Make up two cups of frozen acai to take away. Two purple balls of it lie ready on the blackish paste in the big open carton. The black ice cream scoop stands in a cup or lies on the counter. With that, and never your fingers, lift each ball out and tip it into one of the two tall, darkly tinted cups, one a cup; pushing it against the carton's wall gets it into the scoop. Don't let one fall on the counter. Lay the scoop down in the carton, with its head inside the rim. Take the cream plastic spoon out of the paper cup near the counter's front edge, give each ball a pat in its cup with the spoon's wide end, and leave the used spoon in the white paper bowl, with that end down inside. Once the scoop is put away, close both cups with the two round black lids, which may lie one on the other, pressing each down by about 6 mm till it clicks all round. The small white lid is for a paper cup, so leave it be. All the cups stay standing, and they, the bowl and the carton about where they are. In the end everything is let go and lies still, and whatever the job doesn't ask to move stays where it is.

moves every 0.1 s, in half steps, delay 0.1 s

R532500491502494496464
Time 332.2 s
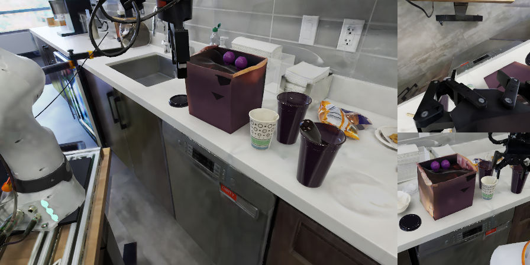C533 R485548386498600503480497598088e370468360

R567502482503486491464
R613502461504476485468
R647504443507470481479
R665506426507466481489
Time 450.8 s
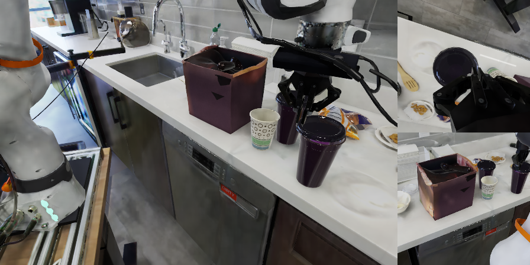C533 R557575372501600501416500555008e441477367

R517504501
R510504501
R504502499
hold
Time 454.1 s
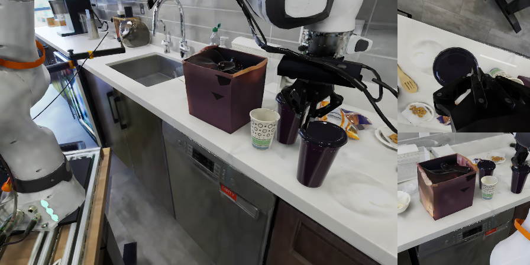C533 R559579372500600501416500554009e444479368

R500500500500500500516
R499500498500500500506
R497498499
hold
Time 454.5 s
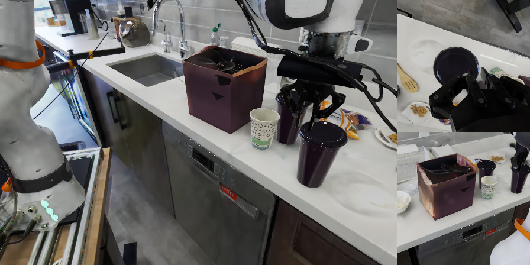C533 R559579372501600501416500554025e444479368

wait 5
R497486499
R497474499
R497464499
R497456499
R497460499
R496468501
R497478499
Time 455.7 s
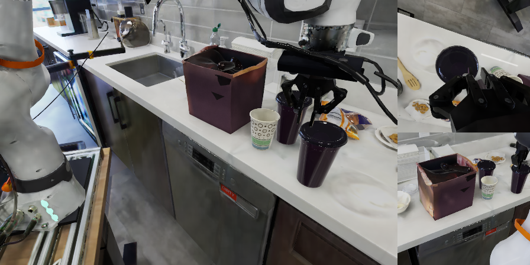C533 R559576372502600501416502554025e443478368

R497482499
R496484498
R497484499
R499486498
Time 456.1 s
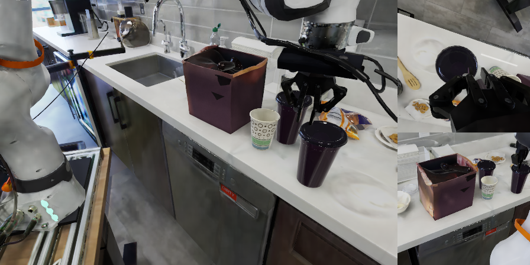C533 R559575372502600501416501554025e442478368

R502488499
R502494499
hold
hold
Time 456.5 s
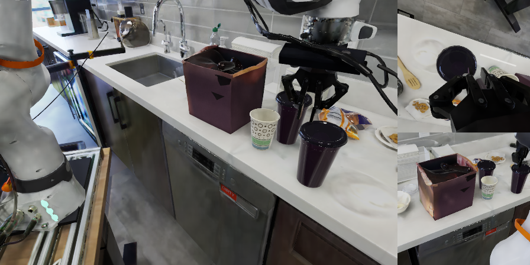C533 R559573372501600501416500554025e443478367

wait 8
R522502486
R542502472
R542502472
R549502469
R549502472
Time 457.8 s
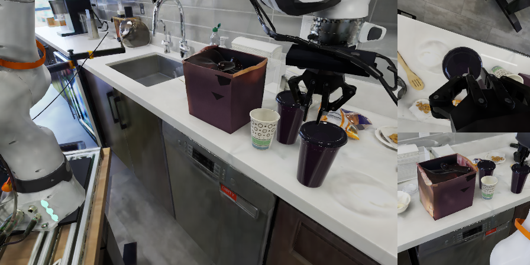C533 R562574369501600501417500555025e445480367

R542498479
R531498489
R521498496
R512498499
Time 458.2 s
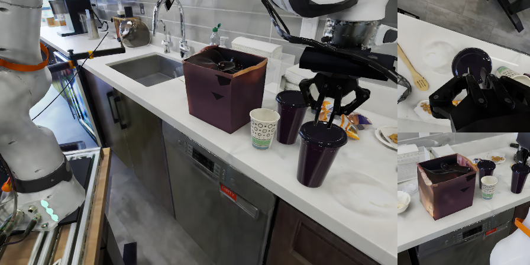C533 R567574366501600501417500556025e449483366

R508496502
R506504501
R506512501
R506520501
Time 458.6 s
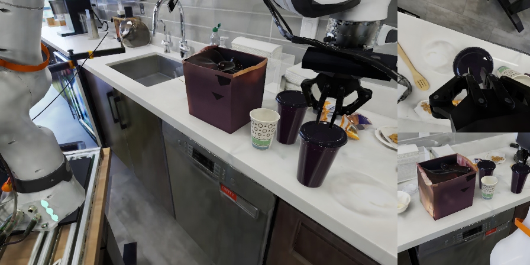C533 R567574366501600501417500555025e450484366

R506524501
R506520501
R507518500
R508518502
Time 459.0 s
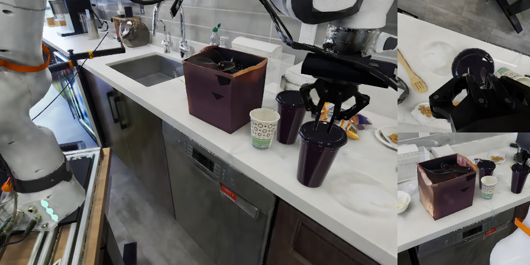C533 R567577366499600501417499555025e451485366

R510514501
R510516501
R510518501
R510516501
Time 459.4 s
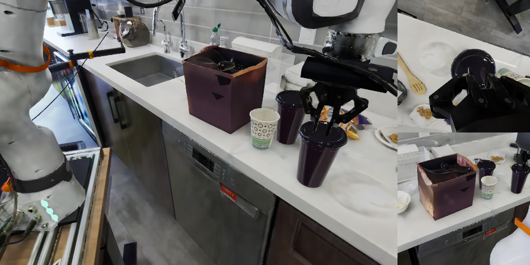C533 R567579366498600501416498555025e451486366

R510514501
R508514502
R508514502
R508514502
R508514502
R506514501
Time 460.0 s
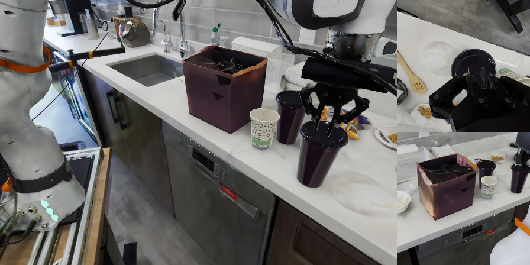C533 R568579366499600501416499555025e451486366

R501514502
R498514501
R498514501
R498514501
R498514501
R498514501
R498514501
R498488501
R498462501
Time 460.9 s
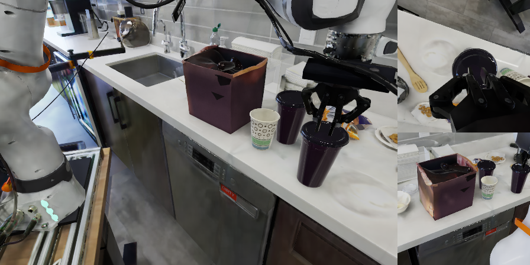C533 R568579366501600501416500554025e451486366

R496434501
R493406500
R471382500499500503540
R448368498501500504540
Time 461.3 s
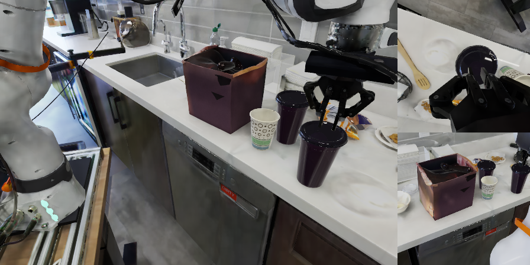C533 R569572366502600501416501554028e449484366

R431368498501500504538
R422376494499500503528
R423396493499500503519
R423418493499500506509
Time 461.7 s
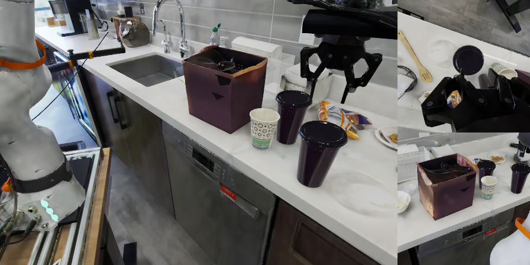C533 R563555366503600501416502554066e443479366

R438448493
R452470493
R464484493
R469488494
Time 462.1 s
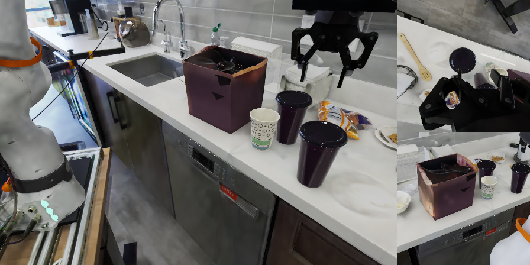C533 R559550366502600501416501554066e438476365

R472486494
R477484494
R483486497
R489492498
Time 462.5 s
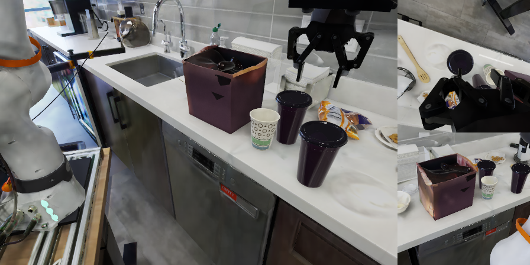C533 R556549365500600501416500554066e437475365

R496498501
hold
R503504501
R506502501
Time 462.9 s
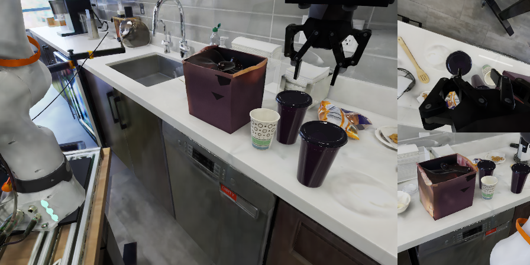C533 R555548365500600501416499554066e436474365

R506500501
R506500501
R506500501
R506500498
R506500498
R506500498
R506500501
R506500501
R506500501
R506500501
R506500501
R506500501
R506500501
R504500499
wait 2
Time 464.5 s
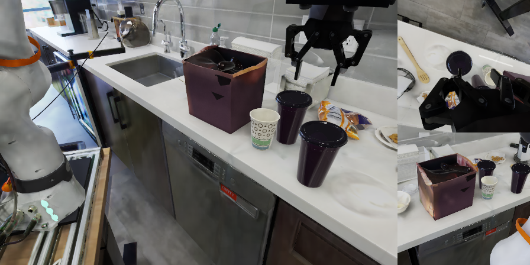C533 R556548365500600500416500554066e436474366

hold
hold
hold
hold
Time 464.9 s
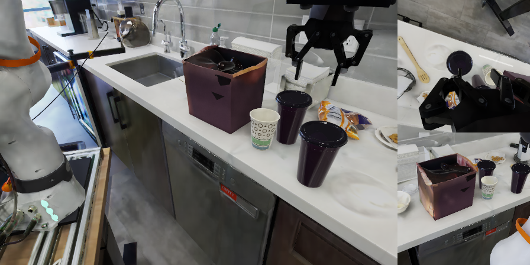C533 R556548365500600500416500554066e436475366

done
